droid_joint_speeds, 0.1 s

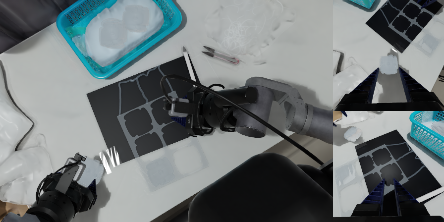R joints -3 -33 33 -117 -33 55 -105, 292 -55 30, 37 55 -75, 80 -60 -3, 27. L joints -50 87 -87 -119 -119 -19 -89, 283 231 65, 25 -43 -87, -86 -51 1, 60. Camera 213 23 1243, 8 -5 -100, -55 -83 0

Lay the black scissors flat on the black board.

[-0.43, -0.17, -0.37, 0.08, -0.25, 0.93, 0.42, 0.73, -0.08, 0.23, 0.02, -0.22, 0.00, -0.05, -0.10, 0.03]
